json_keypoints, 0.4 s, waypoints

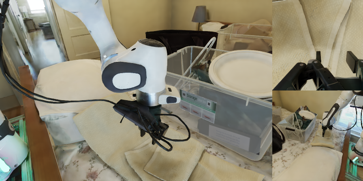R 448 -188 78, -1 3 -100, -25 97 3, 50. Camera 185 -547 539, 45 74 -51, 84 -54 -4
{"arm": {"points": [449.1, -191.2, 198.1, 456.6, -221.8, 77.2, 439.4, -154.2, 79.1]}}

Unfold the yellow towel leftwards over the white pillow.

{"arm": {"points": [458.2, -194.6, 173.3, 466.3, -228.8, 53.3, 449.0, -160.6, 53.3]}}
